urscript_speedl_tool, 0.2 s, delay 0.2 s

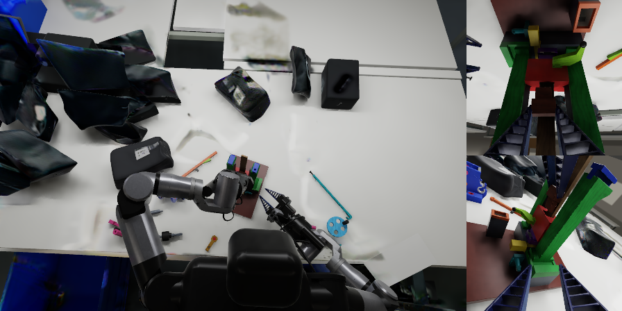R 150 1192 312, -67 15 73, 58 -50 64, 38. L 53 1118 371, 21 86 46, -94 4 35, 32. Camera 1298, 2 93 38, 100 -2 0

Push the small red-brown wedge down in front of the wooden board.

speedl(in_tool([0.000, 0.000, 0.000, 0.00, 0.00, 0.00]), a=5) # right
rq_move(159) # right
speedl(in_tool([0.000, 0.011, 0.012, 0.24, -0.01, -0.13]), a=5) # left
rq_move(255) # left
